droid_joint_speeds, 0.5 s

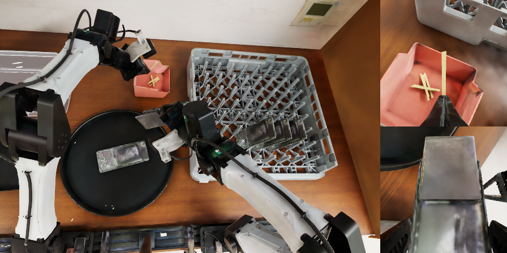R joints 29 77 42 -4 -1 -108, 333 -55 158, 67 41 -62, 37 55 75, 73. L joints -12 136 118 -44 36 42, 521 24 120, 22 -67 -71, -91 -39 9, 1. Camera 48 -12 760, 39 -15 -91, -3 -99 15

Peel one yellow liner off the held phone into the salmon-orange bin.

[0.00, 0.00, 0.00, 0.00, 0.00, 0.00, 0.42, 0.01, 0.05, -0.02, 0.18, 0.05, -0.16, 1.00]
